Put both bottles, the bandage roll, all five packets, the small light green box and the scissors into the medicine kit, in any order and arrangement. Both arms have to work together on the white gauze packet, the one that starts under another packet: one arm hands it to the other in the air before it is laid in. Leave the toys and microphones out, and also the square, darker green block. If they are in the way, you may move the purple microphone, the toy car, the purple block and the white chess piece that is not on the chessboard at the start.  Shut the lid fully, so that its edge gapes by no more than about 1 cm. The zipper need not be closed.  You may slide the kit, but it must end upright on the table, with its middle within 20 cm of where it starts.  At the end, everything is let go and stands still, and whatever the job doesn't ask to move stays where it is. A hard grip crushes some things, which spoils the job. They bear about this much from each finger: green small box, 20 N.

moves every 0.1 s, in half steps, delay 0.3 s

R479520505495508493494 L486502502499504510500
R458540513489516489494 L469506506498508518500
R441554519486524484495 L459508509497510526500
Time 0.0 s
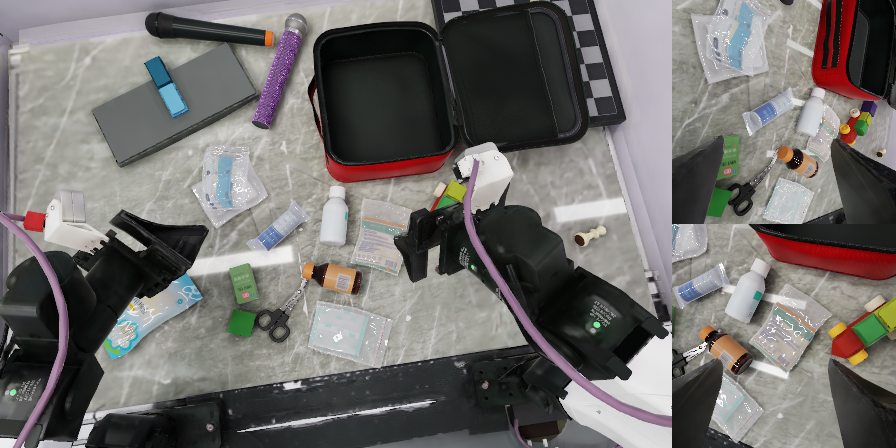C579 R529647276455561565589524538085 L446646272522556580572436526086

R433544532490534487493 L452502512498514532500
R434526540497540490493 L456494511500520534500
R434514546501542492495 L456492511500522534500
R434522544499544492493 L455494508498522534500
R438532540496544487494 L455498508498524534500
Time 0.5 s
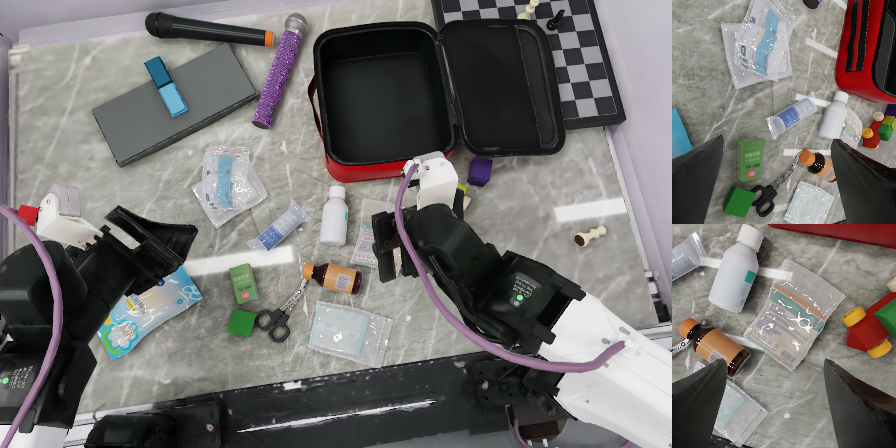C579 R520660275467574558593516532076 L439650273516562577578445528086

R443538535494542485495 L457498509498524534500
R446540531492542483494 L457498509498524534500
R448542528492540483494 L456496511498524534500
R453540524492538481495 L456494511498522532500
R474526517496530485500 L466494510501518526500
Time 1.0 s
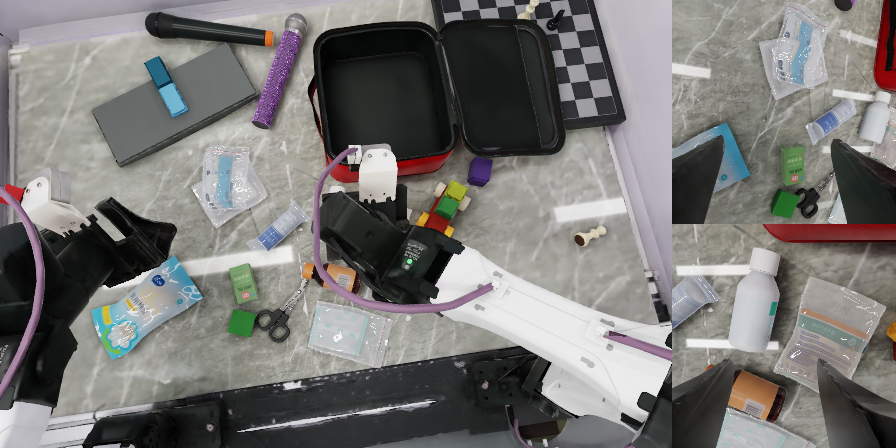C579 R506669281485580558599509513067 L430651274510567573589461523086

R497508510500522488500 L463494509500518528500
R515492506503516492500 L459496509498518530500
R513484508507512495500 L452496512498516532500
R509484511508508497500 L462492511499512524500
R506484513508508497500 L468492510501512522500
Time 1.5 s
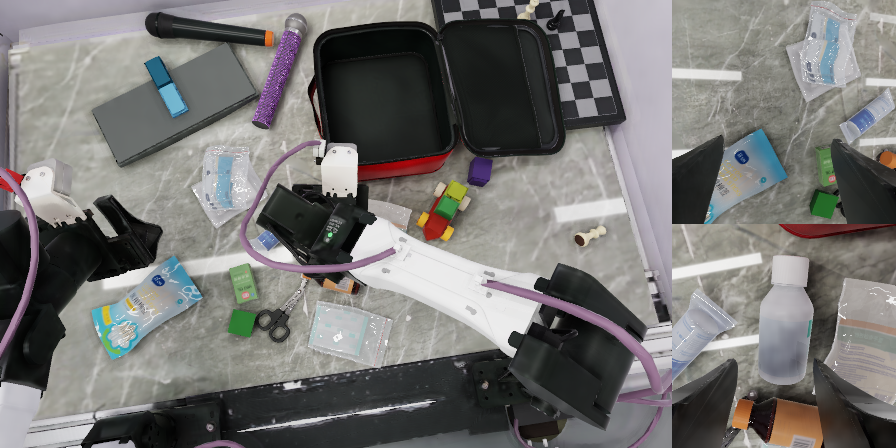C579 R497678283500585553600501498062 L424652275506570571596476515086

R505484511506506497500 L471490508501510520500
R501488508504504499500 L468490510501510520500
R501494504 L468490510501510520500
L470490512502508518500
R502504498 L472490511502508518500
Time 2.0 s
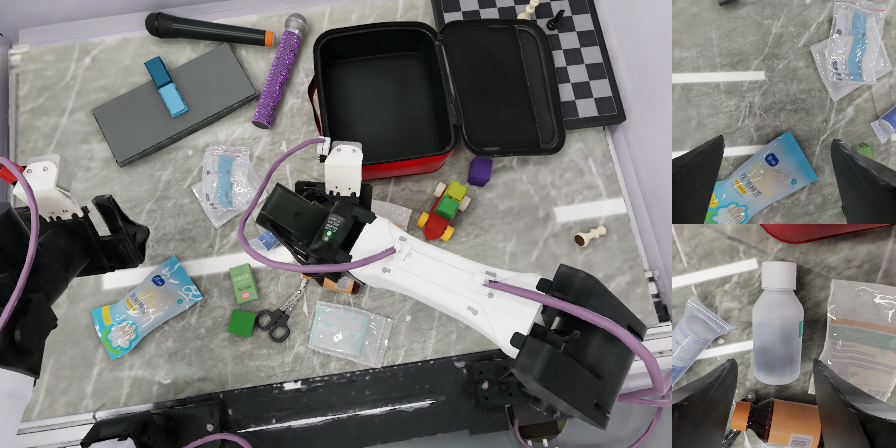C579 R498676284504584555600500494062 L418654276502573569599488510086

R500504498 L472488513502508516500
L478486511502506514500
L482484512503504510500
L489484511503504508500
L491486509503504504500
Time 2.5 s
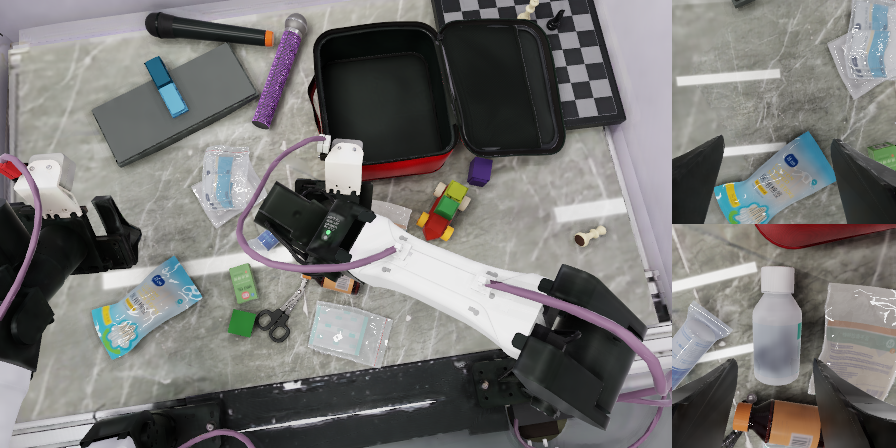C579 R498675285504583555600499493062 L415655276499574567600496506086

L493486509503502504500
L493486507
L495488507
L497492506
L498498502
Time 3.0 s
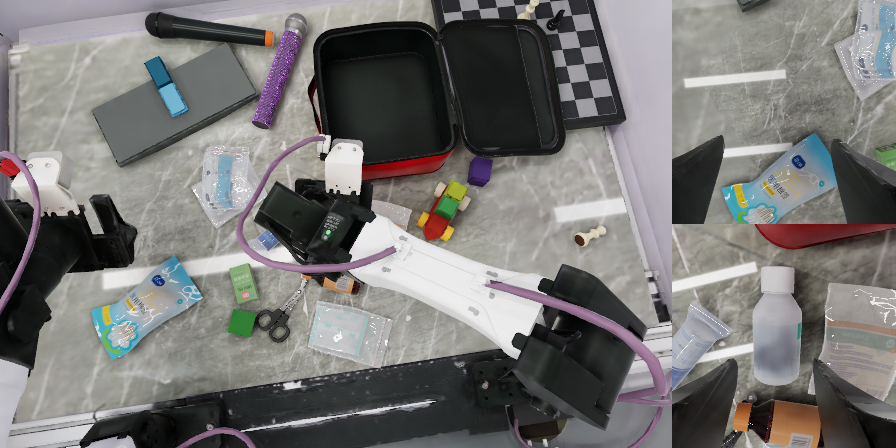C579 R498675285504583555600499493062 L413654277497574568600499505086

hold
hold
hold
R499528506
R498552514500502500500
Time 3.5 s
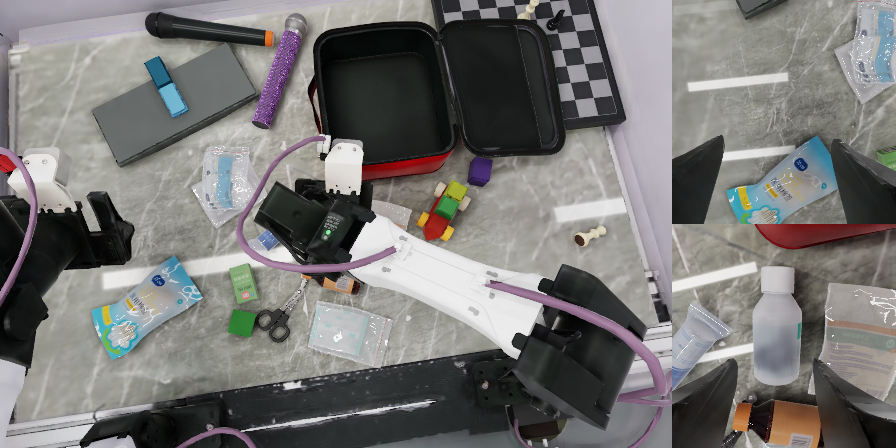C579 R498675285504583555600499493062 L413653278497573569600500504086

R500572516
R502580512
R502562512
R498542516
R496520516
R498510512
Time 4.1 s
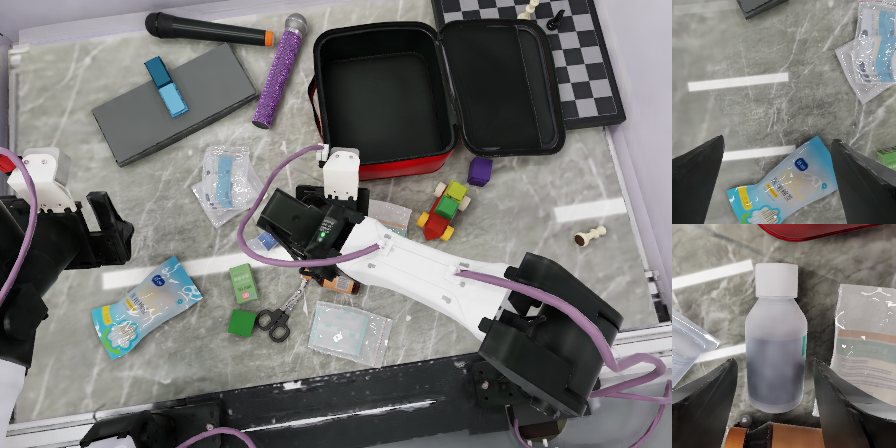C579 R498685285506584554600497493062 L413653278497573569600500505086

R503506508502500502494
R507506507500500500494
R507506505500502500488
R507506505498502500488
R508504503498502500488
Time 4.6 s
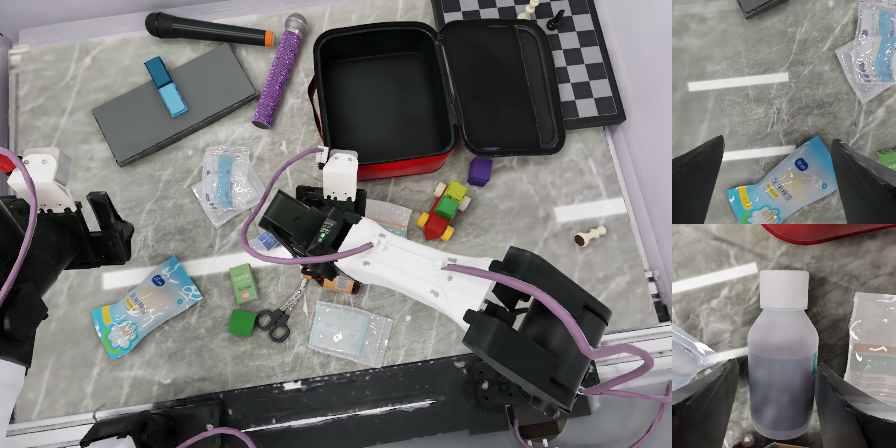C579 R497688286504583556600500493059 L413653278497573569600500505086

R504504502500500500488
R502504498500500500488
R502504498498500500488
R502504498498500500494
R502504498498500500494
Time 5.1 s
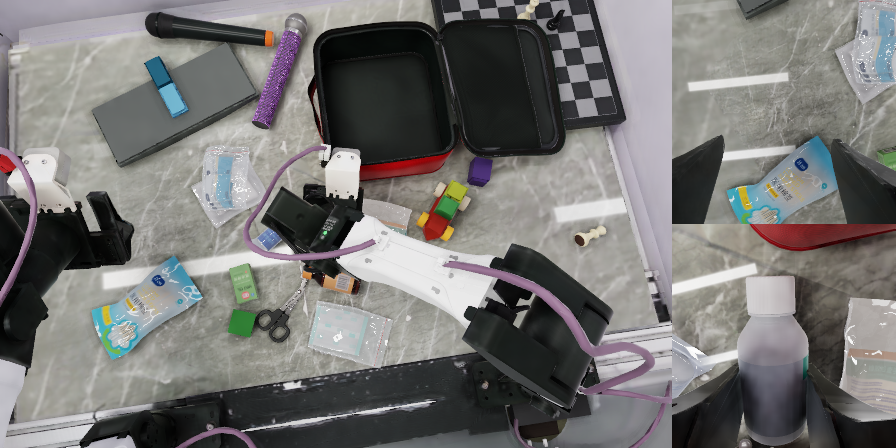C579 R498689287505583556600500492044 L413653278497573569600500505086

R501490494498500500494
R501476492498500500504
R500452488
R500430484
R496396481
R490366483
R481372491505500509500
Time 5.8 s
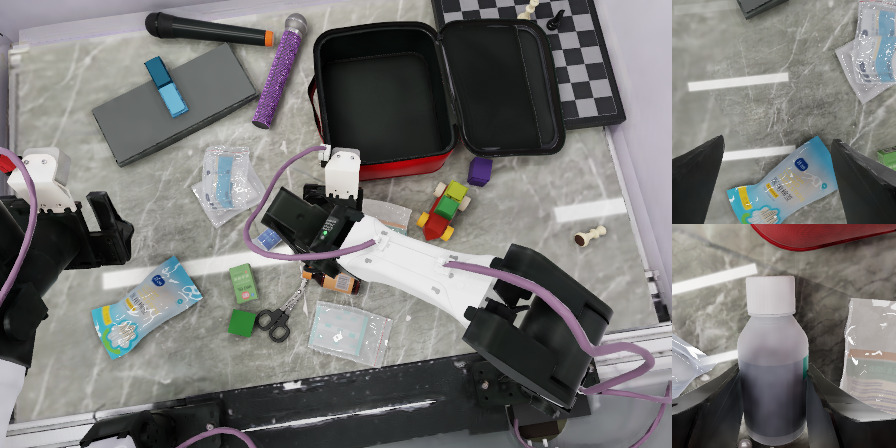C579 R498689287505583555600499492044 L413653278497573569600500505086

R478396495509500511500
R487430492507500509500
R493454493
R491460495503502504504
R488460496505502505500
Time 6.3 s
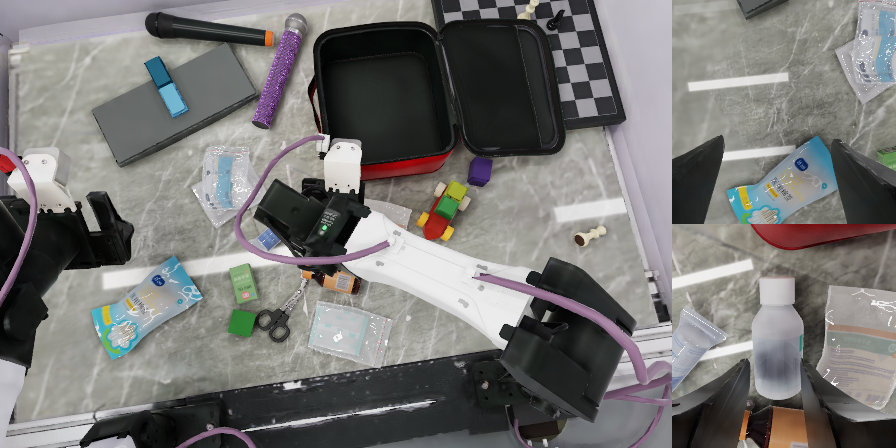C579 R498677285506584554600497493040 L413653278497573569600500505086

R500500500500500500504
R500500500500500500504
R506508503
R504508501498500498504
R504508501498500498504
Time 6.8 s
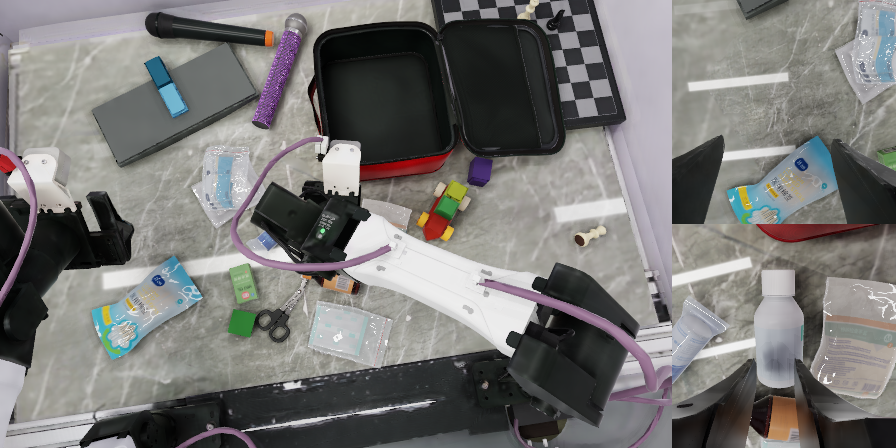C579 R498675284507584553600497493031 L413653278497573569600500505086

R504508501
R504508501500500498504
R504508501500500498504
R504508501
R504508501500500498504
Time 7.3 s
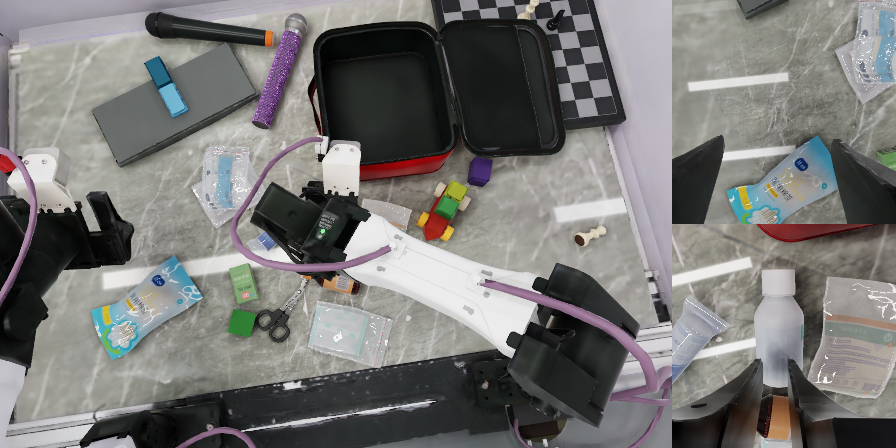C579 R498675284507584553600497493022 L413653278497573569600500505086

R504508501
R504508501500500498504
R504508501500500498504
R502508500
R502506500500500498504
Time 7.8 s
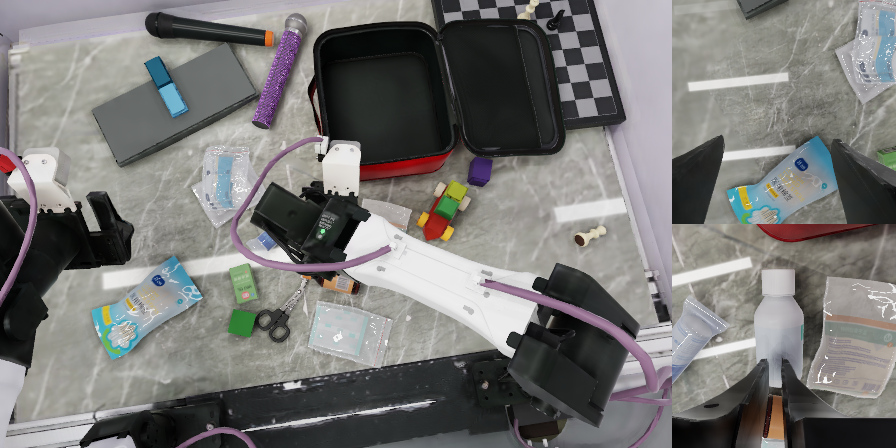C579 R498675284507584553600497493013 L413653278497573569600500505086

R500504502500500500504
hold
R500504500500500500504
R502502500500500500504
R502502500
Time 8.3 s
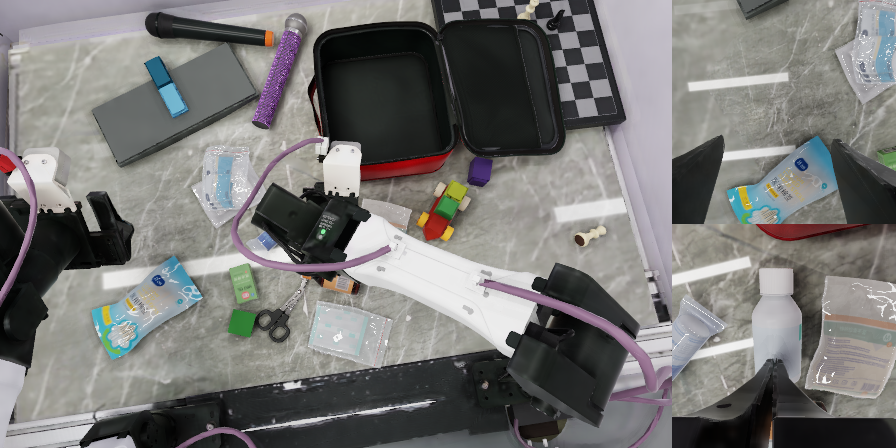C579 R498676284507584553600496493003 L413653278497573569600500505086

R502502500500500498504
hold
hold
R498500498502500502540
R497502494505500505540
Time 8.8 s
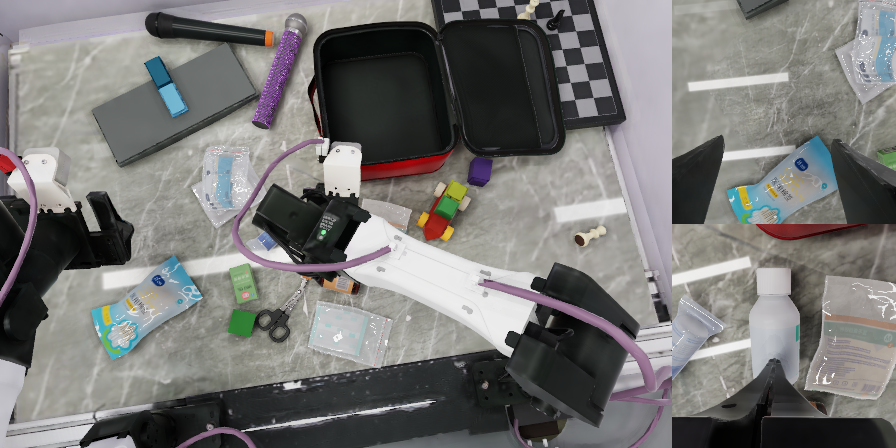C579 R499676284507584553600496493000 L413653278497573569600500505086

R499502494505500505540
R497498496503500504524
R492486501505500507520
R490482503505500507511
R492482501503500504500
R492482501
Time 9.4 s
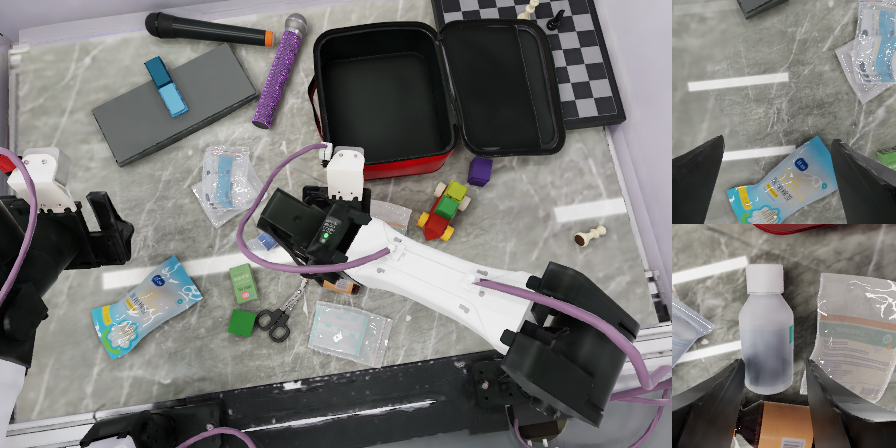C579 R500679283508584553600495493056 L413653278497573569600500505086

R494484499
R494484501
R494484501
R496486501
R498490502
R498494502
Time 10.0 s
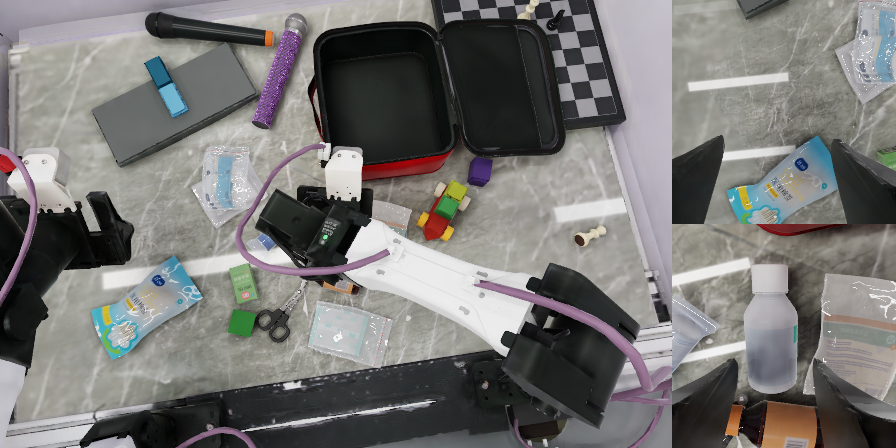C579 R499678283507584554600496493061 L413653278497573569600500505086

R498496502
hold
hold
hold
hold
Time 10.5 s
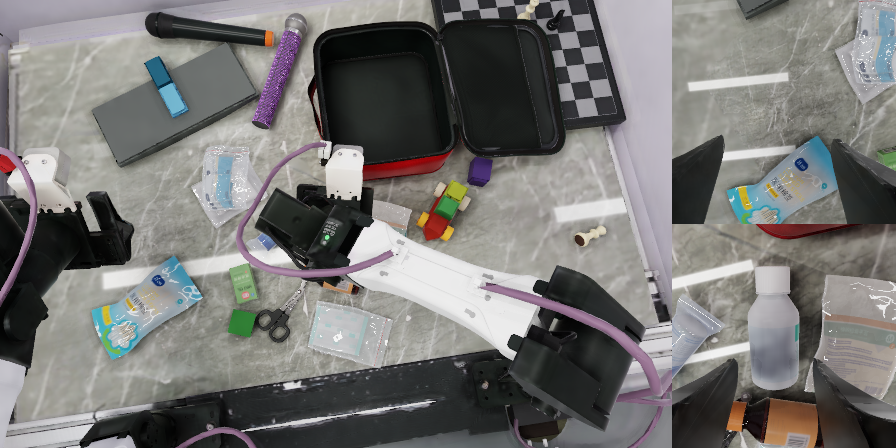C579 R499677283506584555600498493061 L413653278497573569600500505086

hold
R499526506500500502500
R498550514
R498570516
R502590512
R511592509
R513584506497498496500
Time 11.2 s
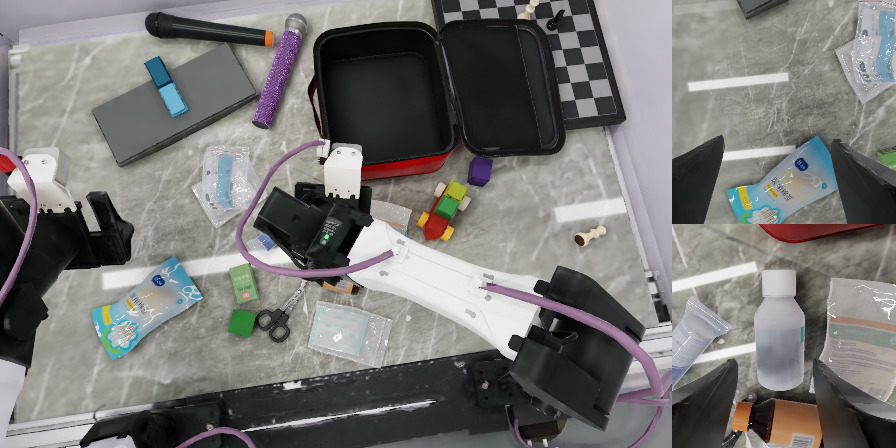C579 R497676284504583556600500493061 L413653278497573569600500505086

R512560504
R508546503
R510540501497498496492
R512540500497498494492
R514540498495498493484
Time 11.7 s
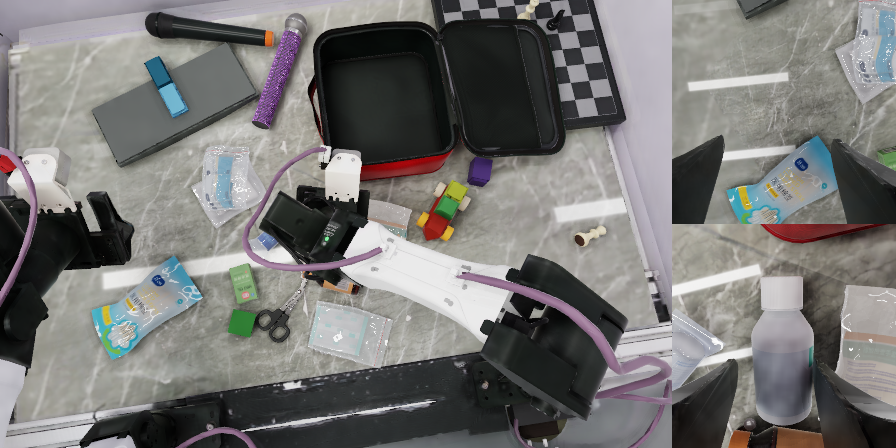C579 R497685285503582557600502492061 L413653278497573568600500505086

R514540498495498493484
R514536498495498493484
R510524497497498496484
R511524495497500496492
R513524496495500495492
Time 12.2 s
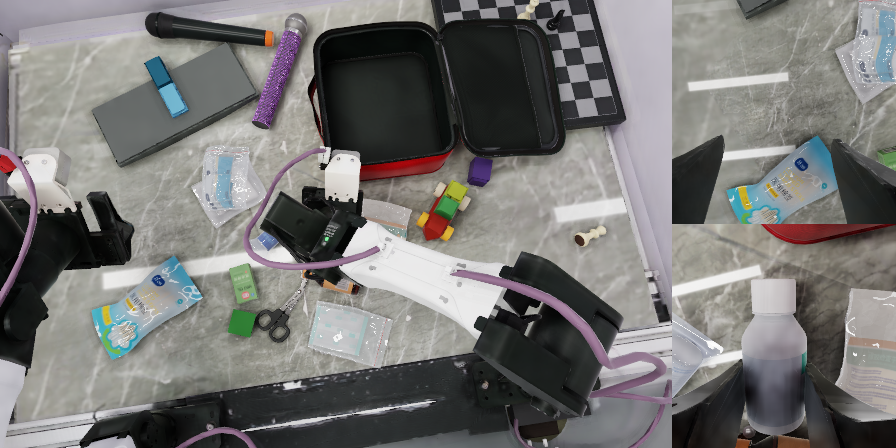C579 R497686286503582557600502493044 L413653278497573568600500505086

R511510491495500495492
R512496487495502495490
R510472483495502495490
R510450481495502495490
R507418477
